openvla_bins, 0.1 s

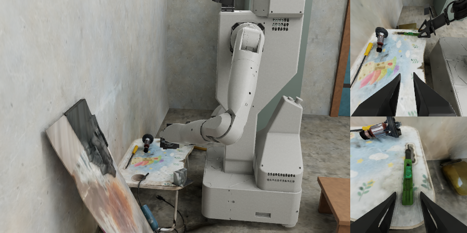R 72 165 2236, -75 55 36, 20 -34 92, 53. L -25 161 1920, 4 30 95, 100 2 -5, 29. Camera 935, 0 -94 -34

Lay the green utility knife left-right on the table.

127 129 127 127 128 129 39 128 128 128 128 128 128 85
